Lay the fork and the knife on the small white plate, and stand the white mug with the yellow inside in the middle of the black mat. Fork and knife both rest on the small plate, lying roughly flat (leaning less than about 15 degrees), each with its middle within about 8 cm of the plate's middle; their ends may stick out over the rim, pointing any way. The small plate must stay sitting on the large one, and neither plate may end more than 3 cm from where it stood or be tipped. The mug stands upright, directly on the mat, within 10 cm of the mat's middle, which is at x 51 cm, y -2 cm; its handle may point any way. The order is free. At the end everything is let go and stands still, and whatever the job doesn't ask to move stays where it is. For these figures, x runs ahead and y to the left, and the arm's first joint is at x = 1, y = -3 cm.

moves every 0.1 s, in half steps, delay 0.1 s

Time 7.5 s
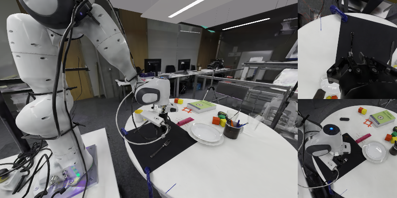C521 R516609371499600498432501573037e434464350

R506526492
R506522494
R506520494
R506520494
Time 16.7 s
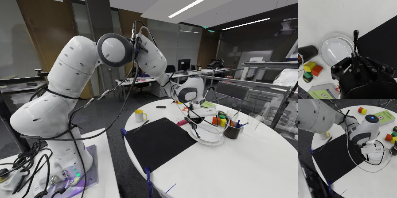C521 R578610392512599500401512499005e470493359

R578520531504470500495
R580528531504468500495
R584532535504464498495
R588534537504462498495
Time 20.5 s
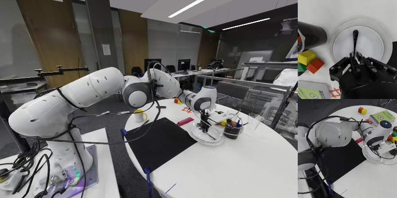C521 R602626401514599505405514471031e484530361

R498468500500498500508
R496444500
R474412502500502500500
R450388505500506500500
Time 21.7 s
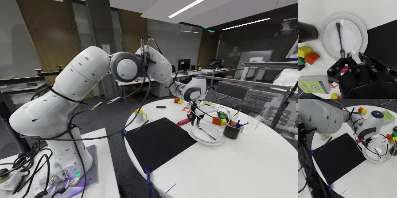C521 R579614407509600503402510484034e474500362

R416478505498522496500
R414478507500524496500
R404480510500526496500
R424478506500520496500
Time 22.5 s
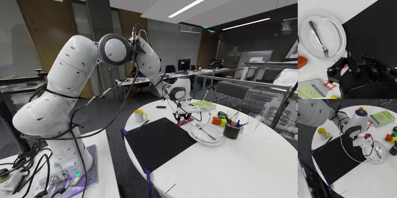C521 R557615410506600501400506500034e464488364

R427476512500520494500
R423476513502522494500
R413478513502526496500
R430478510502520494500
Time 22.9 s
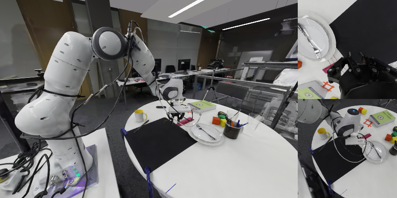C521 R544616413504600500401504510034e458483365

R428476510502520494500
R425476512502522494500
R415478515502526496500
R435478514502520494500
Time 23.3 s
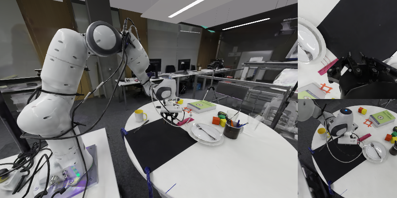C521 R534616415503600500401503517034e454479366

R431476514502520494500
R427478514502522494500
R417478517502526494500
R437476516502520494500
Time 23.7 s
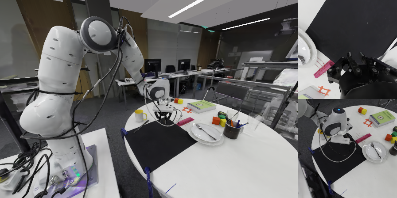C521 R521617418502600499403502526034e448476367

R433476516504520494500
R429476516504522494500
R419478519504526494500
R437478516504520494500
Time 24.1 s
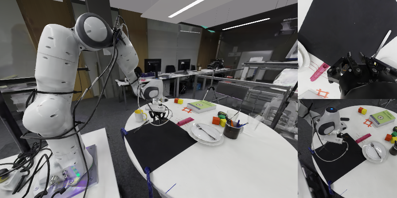C521 R510617420501600498406501534034e443473367

R433476518504520494500
R429476518504522496500
R419478523504526496500
R437478520506520494500
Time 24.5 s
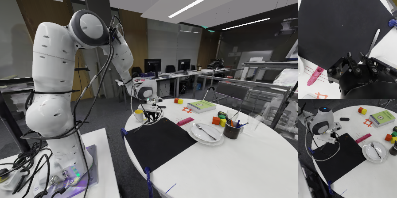C521 R499618422499600497409500542034e439471368

R437478522506520494500
R441476520506520494500
R443476519506518496500
R449476519506516496500
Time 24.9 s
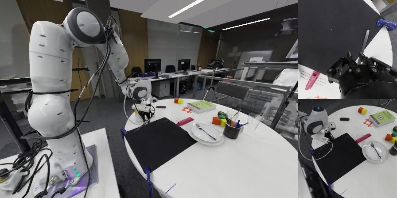C521 R491618424499600497412500548034e436469368

R459476518506514494500
R469476516506514494500
R475478516506512494500
R479478515506512494500
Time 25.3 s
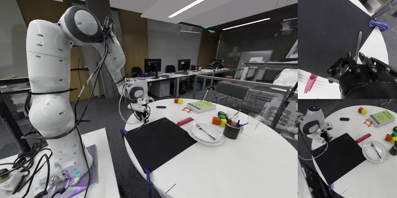C521 R485618425498600497414499552034e433468367

R481478517506510494500
R481476517506510494500
R481476517506510494500
R483476517506510494500
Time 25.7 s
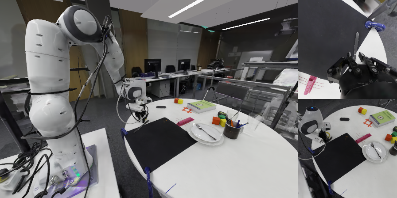C521 R482618425498600497416499554034e432468367

R489476515506508494500
R495476514506506494500
R499476514506506494500
R501476514506506494500
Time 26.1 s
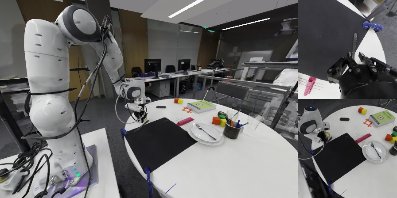C521 R480618426498600498417499555034e431467367

R501478514506506494500
R501478512506506494500
R499480510504504494500
R498484506
R498492502
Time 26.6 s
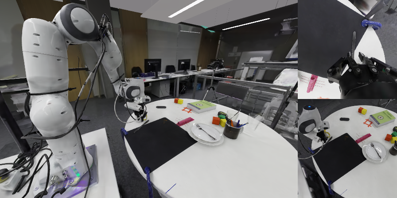C521 R480616427500600500418500557034e430467366

hold
R504502496
R506504498
R506504498
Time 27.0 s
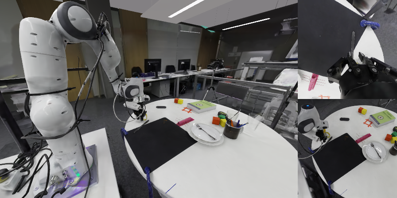C521 R480615427500600500418500557034e429466366

R506504498
R506504500
R504504500
R502504502
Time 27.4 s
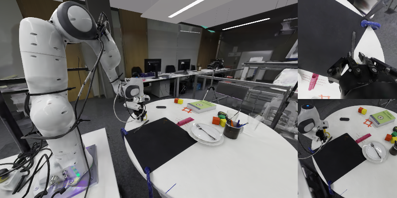C521 R480615427501600500418501557034e429466366

R502504502
R502504502
R500524504
R500544504500502502500
R500562504
R500566504
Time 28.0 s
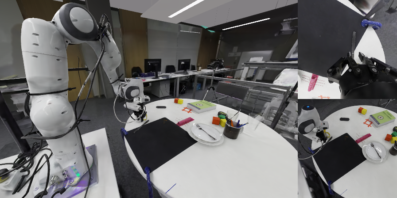C521 R480620427500600500418500557034e432468368

R502556506
R504546508
R507538510
R507532512
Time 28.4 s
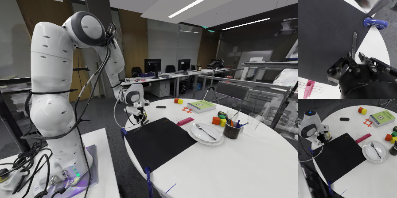C521 R479626426500600500418500557034e435471372

R507524510
R505522510
R505522510
R504524508
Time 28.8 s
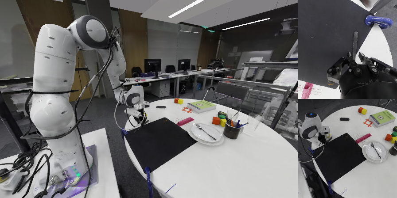C521 R479629427500600500418500557034e437473374

R504518508
R504518508
R505516510
R505512510
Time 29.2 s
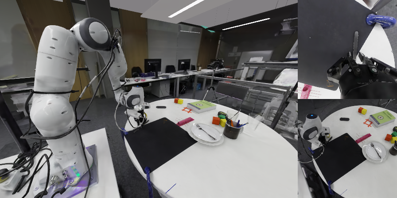C521 R479631427500600500418500557034e438474375

R502508508
R502506508
R502504508
R502504506
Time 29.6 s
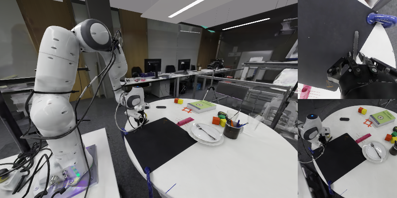C521 R480632427500600500418500557034e439475376

R502504504
hold
hold
hold
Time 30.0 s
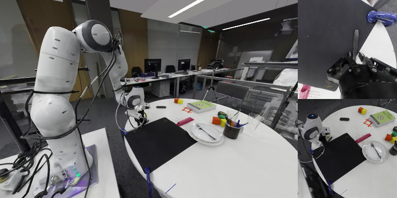C521 R480632428500600500418500557034e439475376

hold
hold
R498498500500502500466
R498498500500502500466
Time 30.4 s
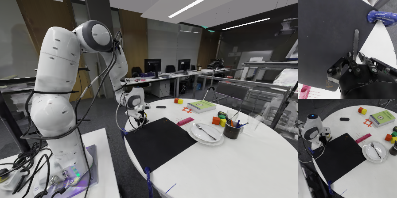C521 R480632428500600500418500558026e439475376

R498498500500502500470
R500500498500500500479
R500500496500500500487
R500500496500500500487
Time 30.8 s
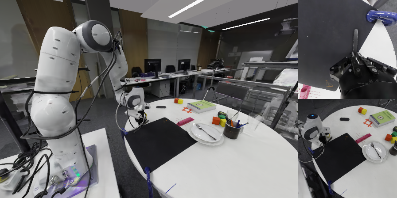C521 R480632428500600500419500558014e439475376

R500500496500500500487
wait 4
R502482494
R504466494
R517446483
R527426476
R530420468
R530420464
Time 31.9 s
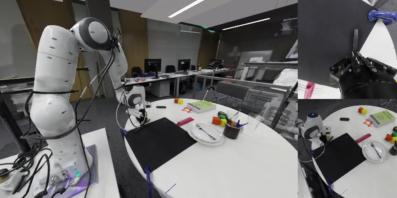C521 R484627426501600500420501559014e437473373

R516438473
R501458482
R491474490
R488482495500496504490
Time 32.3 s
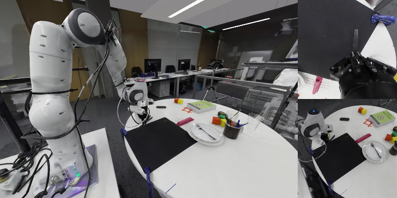C521 R488621423502600500420502560014e435470369

R488486495500496504490
R490484497
R492484498
R494486500
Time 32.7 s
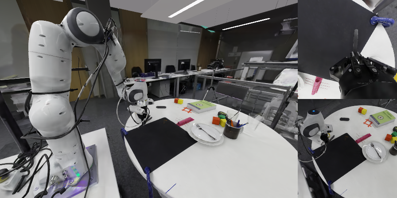C521 R487620423501600500419501559014e435469368

R496492498
hold
hold
hold
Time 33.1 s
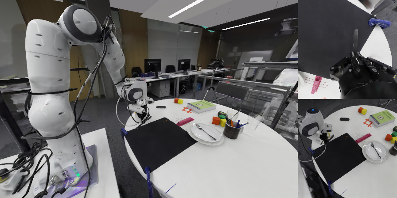C521 R486619423500600500419500558014e434468367

R502502502
R502502504
R502502504
R502502504
R502502504
R502502504
R502502504
R530496496500494500490
R555488489500486500490
R581482479500480500490
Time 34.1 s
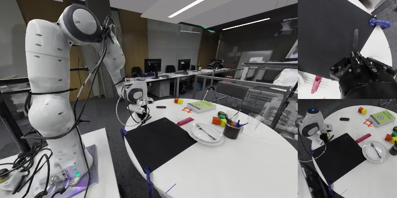C521 R488618422501600500417500556014e434468366

R595480474498478500490
R597480476498478502490
R569490486498484502490
R569496488498482502490
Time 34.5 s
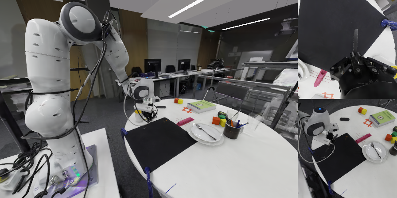C521 R503613417501600500411501547014e437468363

R573500488498480502490
R585498485498476502490
R569502488498482502490
R573504486498482502490
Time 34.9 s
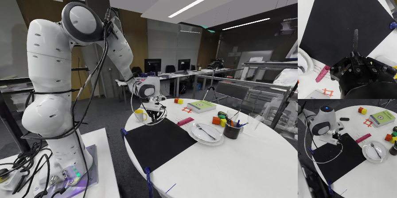C521 R513611414501600500407501537014e440470362

R579506485498480502490
R591506483498478502490
R573510488498484502490
R577512485498482502490
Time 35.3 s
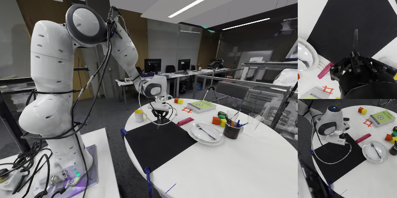C521 R523609412501600500404501530014e444471362

R581514485498480502490
R591514483498478502490
R573516488498484502490
R577518485498482502490
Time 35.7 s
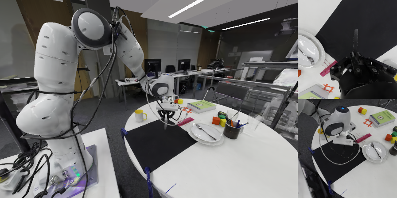C521 R535609408501600501402501520014e450475361

R581520485498480502490
R593520482498476502490
R575520488498482500490
R579522485498482500490
